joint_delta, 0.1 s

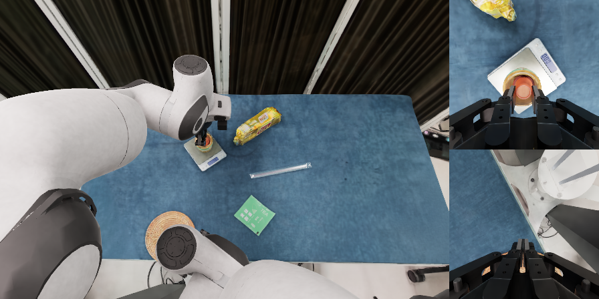R joints 10 2 46 -163 -5 164 134, 197 56 53, 0 0 -100, -88 48 0, 1. L joints -13 23 -7 -119 4 140 23, 544 48 91, -3 1 -100, -100 1 3, 21. Camera 174 -29 843, 40 1 -92, 0 -100 -1

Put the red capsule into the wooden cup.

R500500500500500500500499 L500500502494501521496515
